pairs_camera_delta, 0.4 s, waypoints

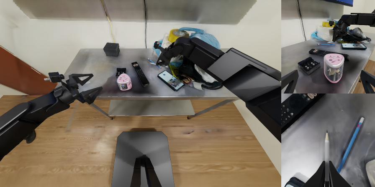R 120 -211 553, -48 22 85, 39 -81 43, 6. L -212 -54 365, 76 -54 35, 65 65 -39, 98. Base. Camera 423, 0 -50 -87

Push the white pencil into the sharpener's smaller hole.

R: position x=-25 y=-4 z=-60 rotation rx=+13.8 ry=+0.6 rz=-20.4 grip=-6 | L: position x=+0 y=+0 z=+0 grip=+1 | base forward=+0 left=+0 turn_left=+0.0
